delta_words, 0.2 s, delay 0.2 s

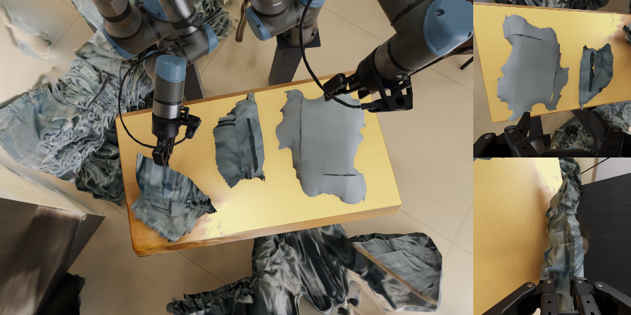R -217 932 134, -16 62 -77, -13 -79 -60, 19. L 258 724 278, -21 98 -3, -97 -21 -14, 87. Camera 1666, 0 98 17, 100 0 0

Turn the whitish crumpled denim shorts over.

R right 1 down 8 away 8 tipnear 2 tipleft 1 close 19 L right 0 tipaway 0
